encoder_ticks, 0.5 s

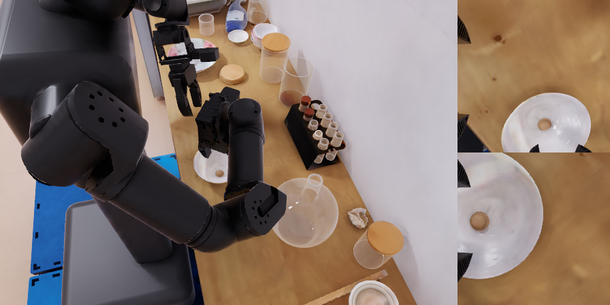R joints -45 -20 76 -102 -125 70 -82, 243 21 86, 6 9 -99, 81 -58 0, 64. L joints 33 61 9 -139 85 67 16, 197 198 115, 12 -44 -89, -48 -81 34, 68. Camera 141 -545 935, 13 56 -82, 97 -22 0
1533,1823,2916,893,621,2844,1120,64,2424,2742,2154,462,3019,2808,2233,68

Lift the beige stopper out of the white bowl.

1477,1824,2980,893,621,2802,1166,62,2424,2742,2154,462,3019,2808,2233,67
